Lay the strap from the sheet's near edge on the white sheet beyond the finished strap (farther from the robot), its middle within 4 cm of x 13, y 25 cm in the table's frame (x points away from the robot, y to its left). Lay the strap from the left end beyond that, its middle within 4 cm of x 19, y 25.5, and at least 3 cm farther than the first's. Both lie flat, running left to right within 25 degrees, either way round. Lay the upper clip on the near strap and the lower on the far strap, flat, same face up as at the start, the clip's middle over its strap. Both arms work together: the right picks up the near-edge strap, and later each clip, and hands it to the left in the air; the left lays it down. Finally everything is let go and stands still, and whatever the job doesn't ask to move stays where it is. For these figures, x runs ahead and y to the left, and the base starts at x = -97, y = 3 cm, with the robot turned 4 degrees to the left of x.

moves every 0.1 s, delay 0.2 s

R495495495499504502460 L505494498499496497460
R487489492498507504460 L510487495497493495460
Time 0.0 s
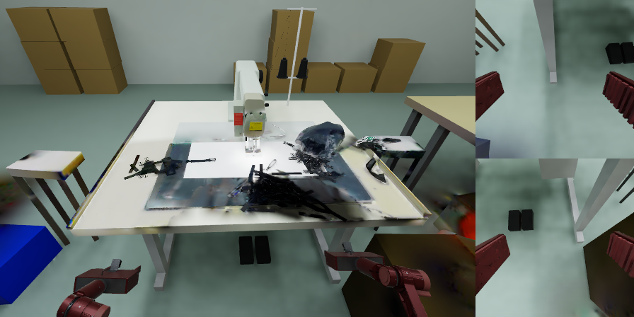C536 R600712376501575566600499500092e604657234 L395714361498572569600503499093e394657217 E500536

R477479483496513507470 L521475491494485489470
R468471475494519510483 L530464488493479484483
R463465471493523512493 L534458487491476482493
R458460470493524513500 L536453487491474481500
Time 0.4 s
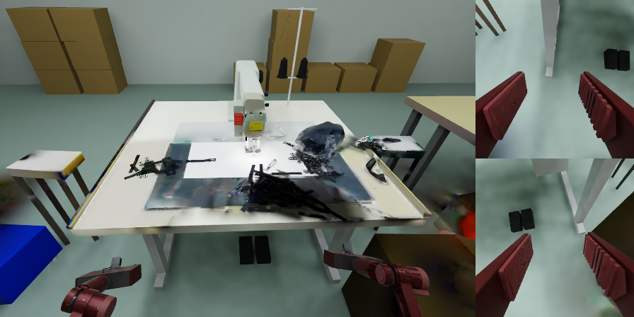C536 R595706370506579561598506483045e595658233 L401707358495577564598491518045e403658219 E500536

R458457474493525514500 L536450487491474481500e529496530
R461457475492527514500 L536448489491474481500e520494536
R461452477492527514500 L532447491491475482500
R461450480492527515500e469485534 L532446491491475481500
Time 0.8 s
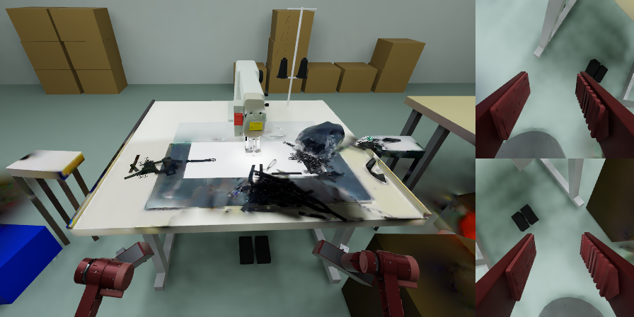C536 R580690355512587547581519445041e572655235 L417688352496586550576470557042e423656229 E500536

R461449482492527515500e479485539 L534444491491474480500e527484545
R466448483491527514500 L532443492491474480500e505486548
R466450484492526513500 L528447493492476482500
R465453485493523513500e482479533 L527449493492478484500
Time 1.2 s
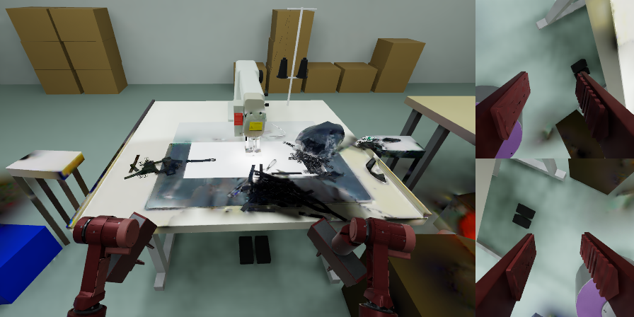C536 R566670345509595529544522413041e557649247 L431665347506593537535464586042e435650247 E500536

R475466491496516509500e500490527 L519463495495485488500e495489530
R486477496498509505500 L512477498497491493500e493494518
R492488499499504503500 L505490498498496497500
R495495502e502499505 L500497499
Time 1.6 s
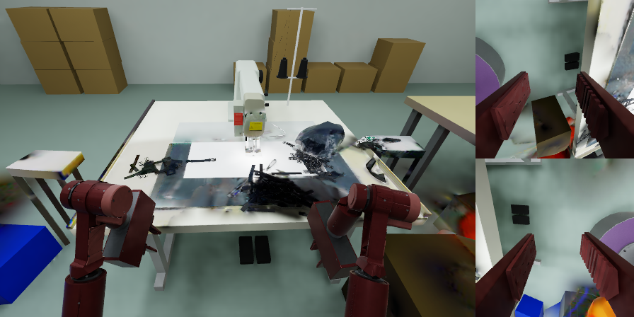C536 R556654338502598517512517402041e550641259 L441647345516594531501468595042e436644262 E500536

R497498503e504501503
R498498503
R497498502
R497498502
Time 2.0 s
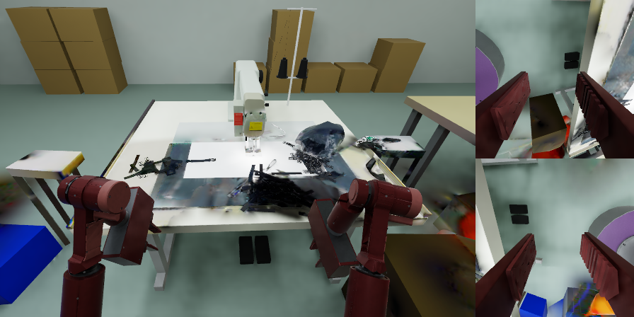C536 R555653338501599516508516402041e550641261 L442645345517594530498469595042e435644264 E500536

R498499501
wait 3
B505500500
B510500499
B515500499
B518501498
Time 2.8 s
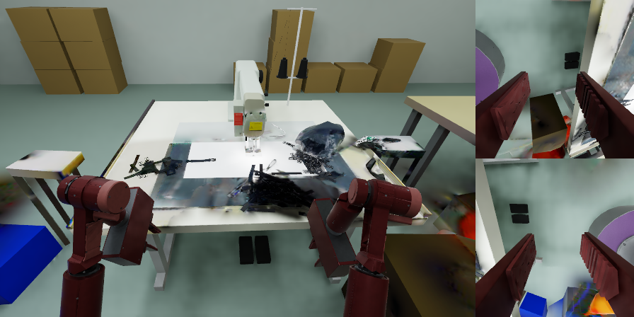C536 R555652338500599516509516402041e550641261 L442645345517594530498470595042e435644265 E500536

B520501498
B520501498
B520501498
B520501497
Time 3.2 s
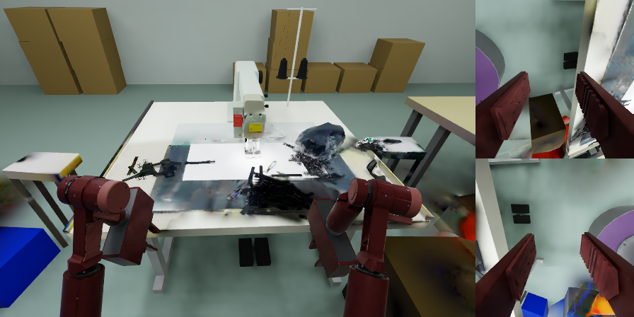C536 R556648338500599516509516402041e551637262 L443641345517594530498470595042e436640265 E500536

B520501497
B520501497
B520502498
B520502498
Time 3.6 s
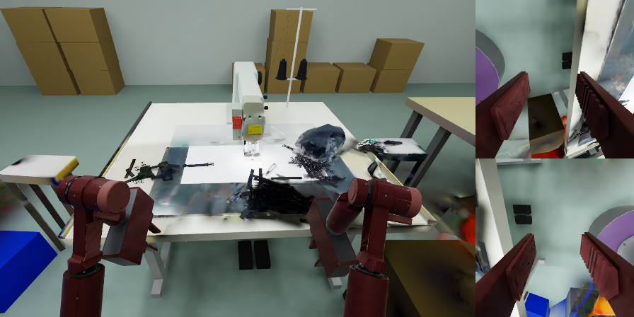C537 R558651339500599516509516402041e553639262 L445643345517594530498470595042e438642265 E500536

B520502498
B520502497
B520502497
B519502497
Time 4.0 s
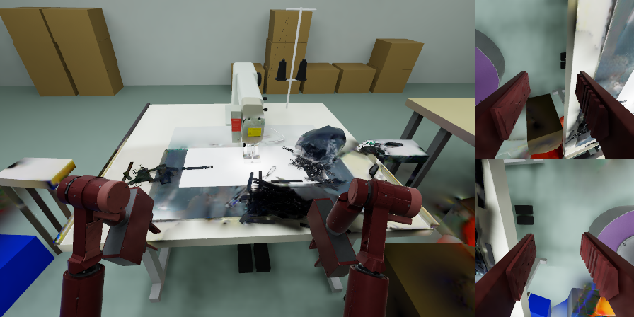C537 R557653336501599516508516402041e551642259 L444646344518594530500470595042e436645264 E500536

B519502497
B519502498
B520502498
B520502498
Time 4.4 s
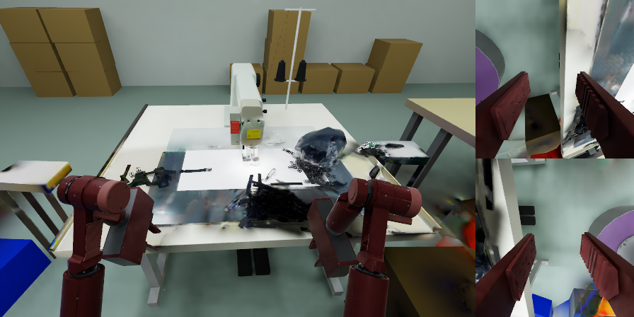C536 R557648338500599516509516402041e552636261 L444641345517594530499470595042e437639265 E500536

B520502497
B520502497
B520502497
B520502498
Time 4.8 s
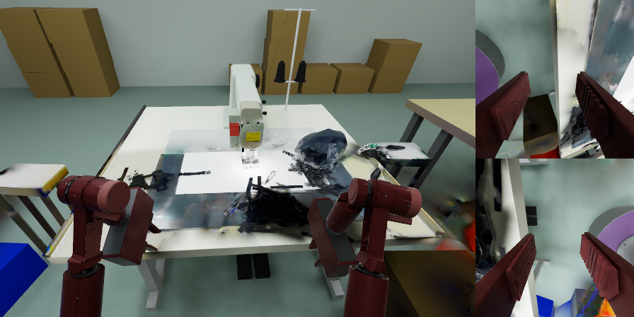C536 R557649340500599516508516402041e551637263 L444641347517594530499470595042e437640267 E500536

B520502498
B520502497
B520502497
B520502497
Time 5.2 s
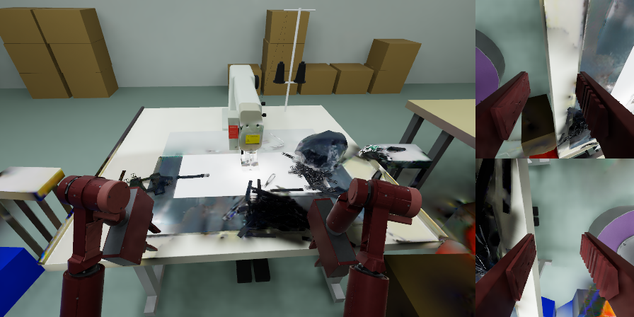C536 R558650341501599516507516402041e552638264 L445642349518594530500470595042e437641269 E500536

B519502497
B519502498
B519502498
B520502498
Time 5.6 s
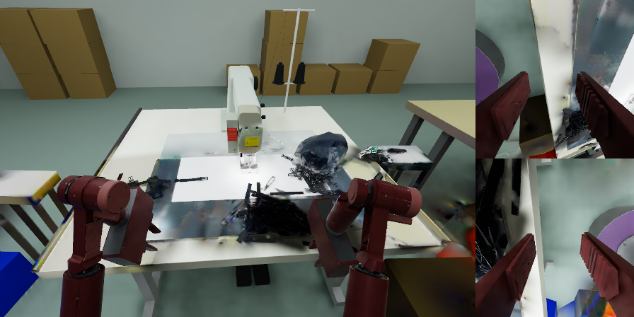C536 R558650339500599516509516402041e553638262 L445642346517594530499470595042e438641266 E500536

B520502497
B520502497
B520503497
B520503498
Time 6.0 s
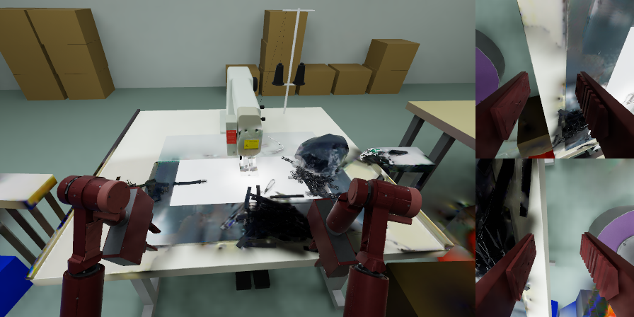C536 R556650338500599516509516402041e551638261 L443643344517594530498470595042e437641264 E500536

B520502498
B520502497
B520502497
B520502497
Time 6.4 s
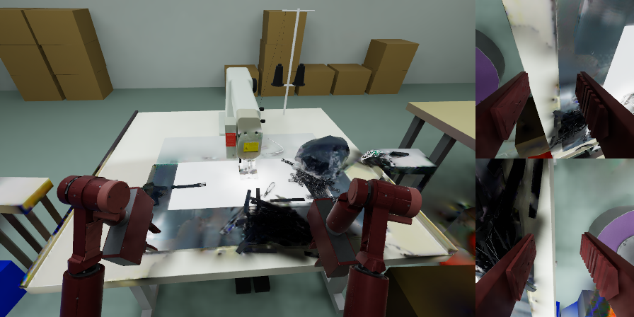C537 R557651337500599516509516402041e552639260 L444643343517594530498470595042e437642263 E500536

B520502498
B519502498
B519502498
B519502497
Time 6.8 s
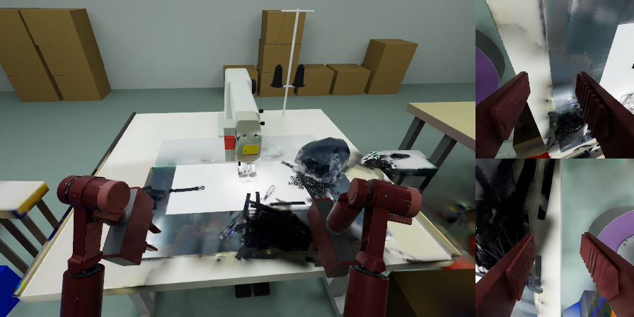C536 R557645336500599516508516402041e552634259 L444638343517594530499470595041e437637263 E500536

B520502497
B520502497
B520502497
B520502498
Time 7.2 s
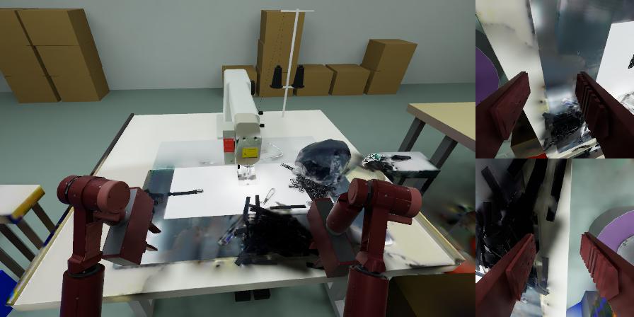C537 R560653341500599516508516402041e554641264 L447646348517594530499470595041e439644268 E500536

B520502498
B520502498
B520501497
B520501497
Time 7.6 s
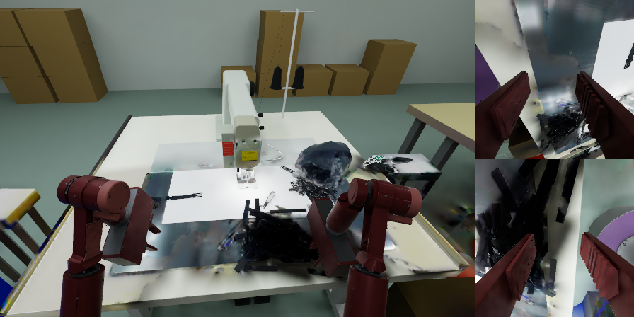C537 R557650338500599516508516402041e552639261 L444643345517594530499470595041e437642265 E500536

B520501497
B519501498
B519501498
B519501498
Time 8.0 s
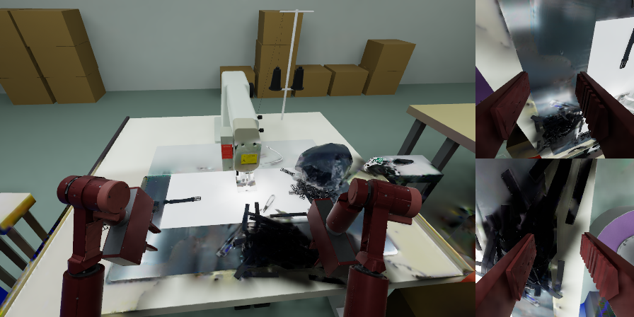C536 R559649336500599516508516402041e554637259 L446642343517594530499470595041e439640263 E500536

B520501497
B520501497
B520501497
B520501497
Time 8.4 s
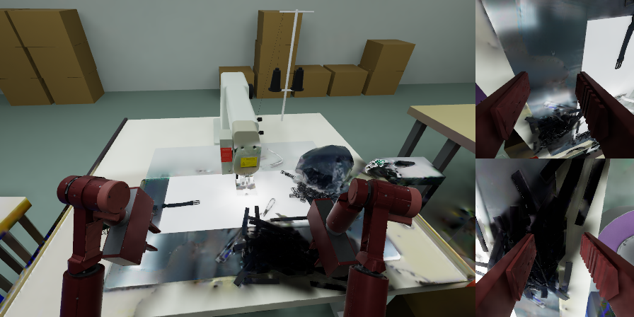C536 R558648337500599516508516402041e553636260 L445641344517594530499470595041e438639263 E500536

B520501498
B520500498
B520500498
B520500497
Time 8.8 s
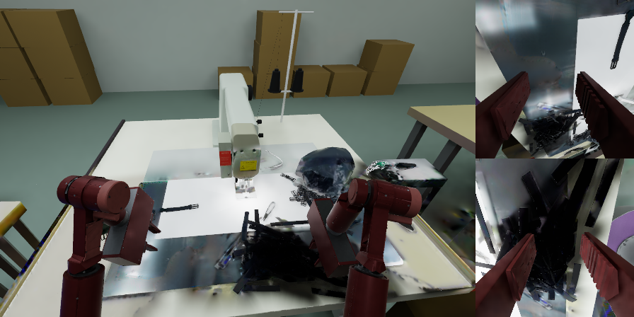C536 R555650339500599516509516402041e551639262 L442643345517594530498470595041e436642264 E500536

B520500497
B520500497
B520500498
B520499498
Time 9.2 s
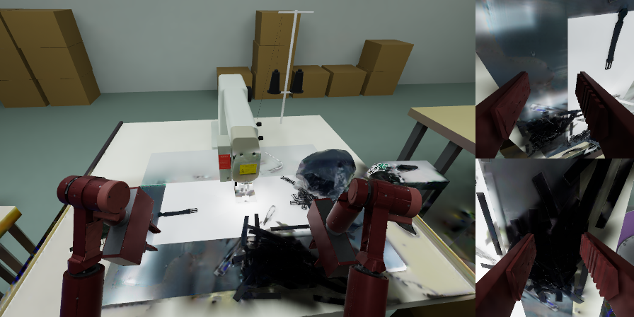C536 R557649341500599516508516402041e551637264 L444642348517594530499470595041e437641268 E500536

B520499498
B520499497
B520499497
B520500497
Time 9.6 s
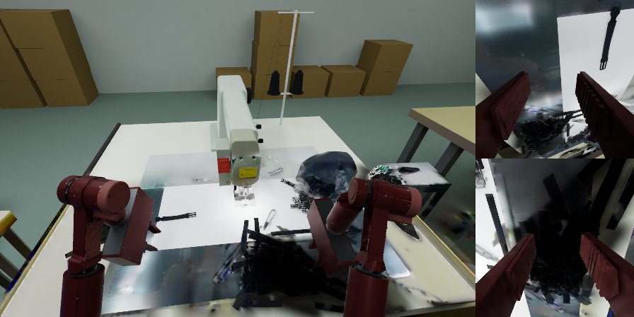C536 R556650339500599516509516402041e551639262 L443643345517594530498470595041e436642265 E500536

B520500497
B520500498
B520499498
B520499498
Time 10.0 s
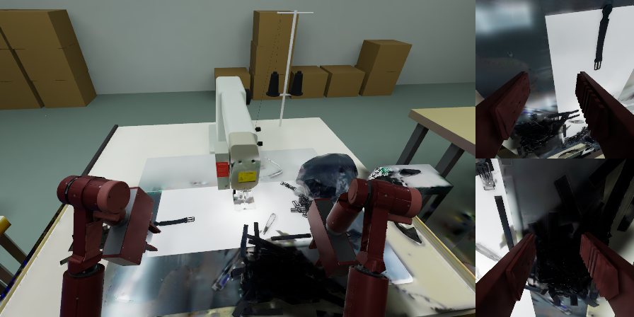C536 R560650337500599516509516402041e555639260 L447643343517594530498470595041e440642263 E500536

B519499497
B519499497
B519499497
B520499498
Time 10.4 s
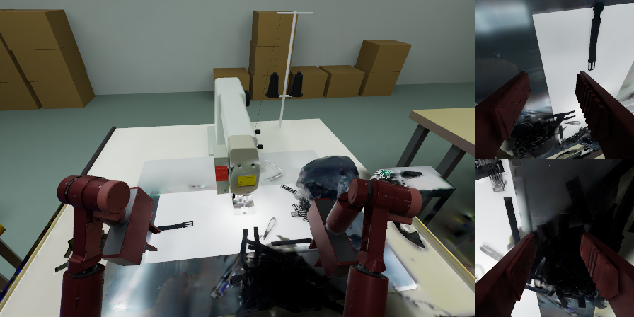C536 R557651339500599516509516402041e552639262 L444644345517594530498470595041e438642265 E500536

B520500498
B520500498
B520500497
B520499497
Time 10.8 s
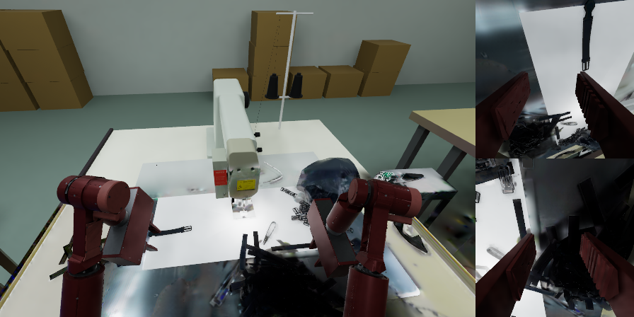C536 R559654338501599516508516402041e553643261 L446647345517594530499470595041e438646265 E500536

B520499497
B520499498
B520499498
B520500498
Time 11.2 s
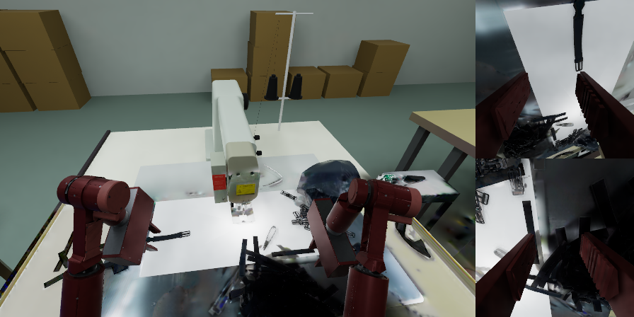C536 R553648338500599516509516402041e548637261 L440641345517594530499470595041e433640265 E500536

B520500497
B520500497
B520499497
B520499497
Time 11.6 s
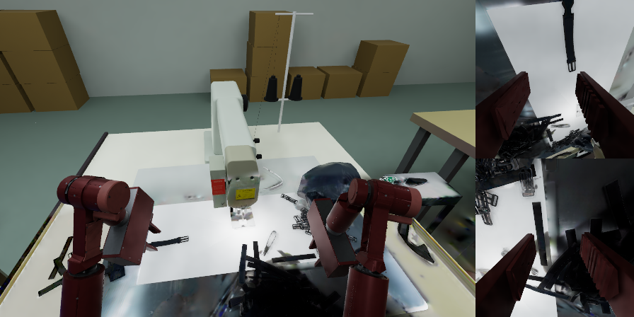C537 R554652337500599516509516402041e549640260 L441644343517594530498470595041e434643263 E500536

B520499498
B520499498
B520499498
B520499497
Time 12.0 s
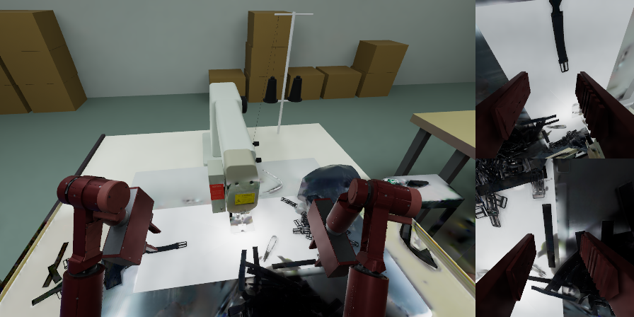C537 R558654338500599516508516402041e552642261 L445646345517594530499470595041e438645265 E500536

B520499497
B520500497
B515500498
B510499499
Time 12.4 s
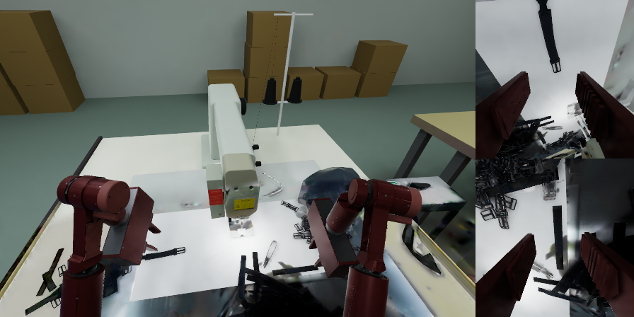C536 R554645338501599516507516402041e548633260 L442638346518594530500470595041e433636265 E500536

B505499499
hold
hold
hold
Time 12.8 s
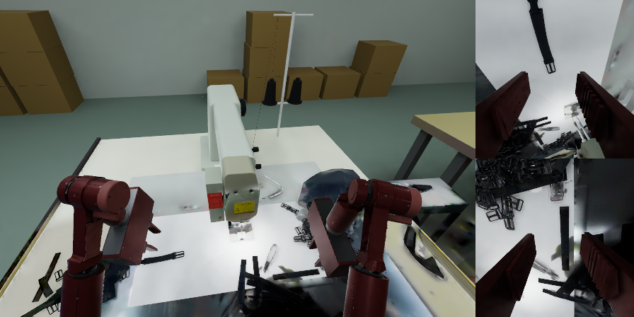C536 R557650337500599516509516402041e552638260 L444643343517594530498470595041e438641263 E500536

R499506500498499500500
R499513500496499500500
R498526500491498500500e516506506
R496537499487497500500e521506509
R498534499491497499500
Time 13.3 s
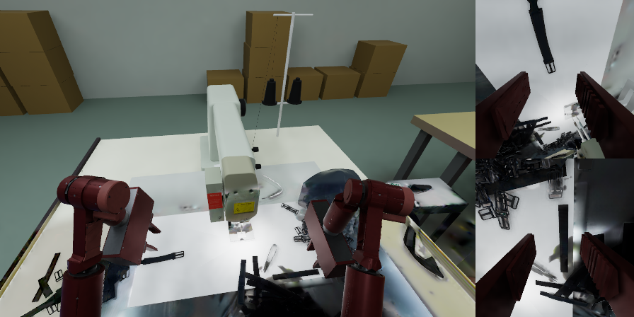C536 R556654337500599512511512401041e553639260 L444643343517594530498470595041e438641263 E500536

R499528500495498499500
R500520500
R500514500e514507498
R500509500e517508500
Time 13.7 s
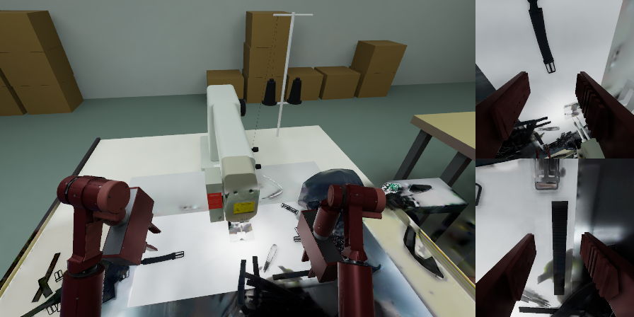C536 R555667337501600500515500401041e559641262 L444643343517594530498470595041e438641263 E500536

R502507500
R501504500
hold
hold
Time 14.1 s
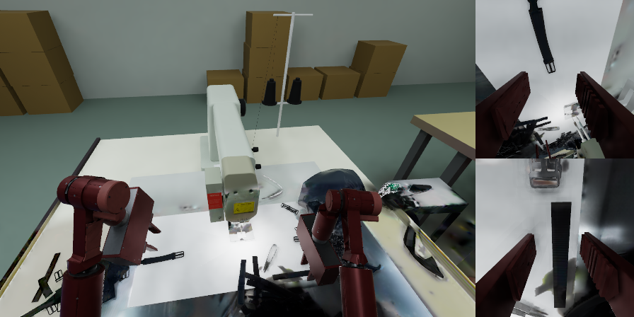C536 R555671337501600500515499401041e563643261 L444643343517594530498470595041e438641263 E500536

hold
R500501498
R500503497500501500500
R500503498
Re511504502
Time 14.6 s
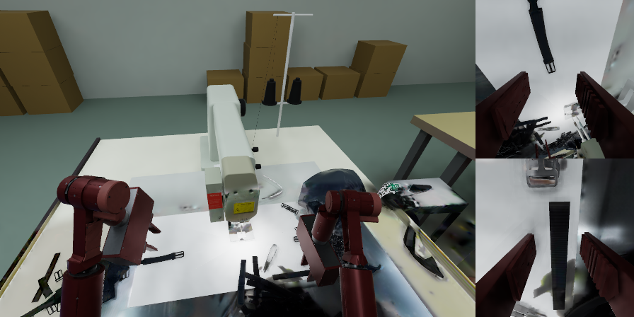C536 R555672337501600499514499401041e563643261 L444643343517594530498470595041e438641263 E500536

R500501500e513504503
R501501501
R500501500500500500468
R500501500500500500468
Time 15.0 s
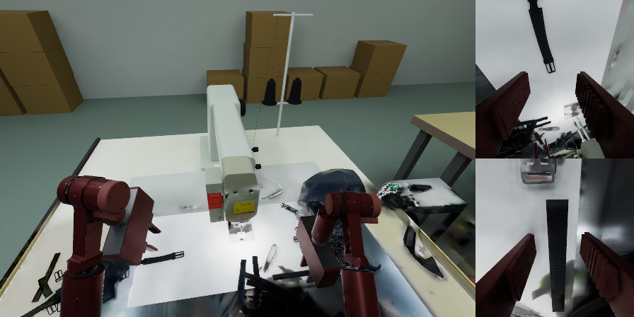C536 R555672337500600500514500401041e566644261 L444643343517594530498470595041e438641263 E500536

R500500500500500500489
R500500500500500500494e508502502
R500500500500500500494e508502502
R501500500500500500494
